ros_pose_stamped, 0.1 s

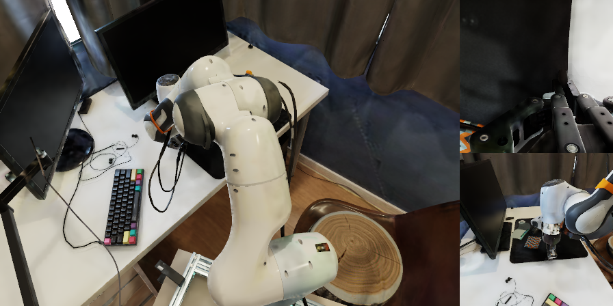R 461 -444 20, 0 0 -100, 39 92 0, 9. Camera 0 207 1044, 22 -55 -81, -93 -36 -1
pose: {position: {x: 0.4609, y: -0.4438, z: 0.0198}, orientation: {x: -0.198, y: -0.980, z: 0.000, w: 0.000}}
gripper: {position: 0.0092}

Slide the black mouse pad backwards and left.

pose: {position: {x: 0.4604, y: -0.4472, z: 0.0183}, orientation: {x: -0.196, y: -0.981, z: 0.000, w: 0.000}}
gripper: {position: 0.0004}
